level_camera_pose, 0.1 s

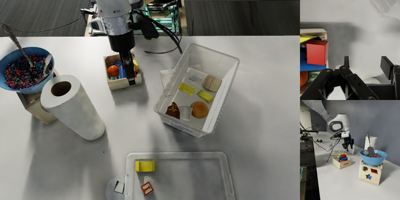R -74 540 381, 10 94 -31, 23 -33 -92, 57. Camera 670, -1 88 48, 100 1 0
R482635345510594469523467408057

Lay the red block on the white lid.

R479634355512594469520467408057
